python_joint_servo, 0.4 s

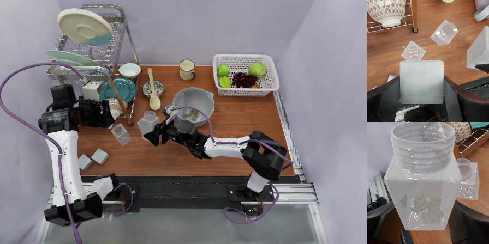R joints 61 97 49 40 -2 27, 224 139 183, 45 88 -15, 76 -46 -45, 57. L joints 14 61 79 -71 23 17, 229 303 283, 63 -24 -74, -23 -97 12, 57. Camera -160 5 965, 48 -1 -88, 0 -100 1
right.servo_j([1.058, 1.685, 0.851, 0.692, -0.043, 0.468])
right.gripper.move(0.057)
left.servo_j([0.244, 1.062, 1.377, -1.238, 0.401, 0.295])
left.gripper.move(0.057)

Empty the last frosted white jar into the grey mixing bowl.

right.servo_j([0.870, 1.564, 0.874, 0.367, -0.296, 0.800])
right.gripper.move(0.015)
left.servo_j([0.494, 1.054, 1.184, -1.162, 0.563, 0.563])
left.gripper.move(0.017)
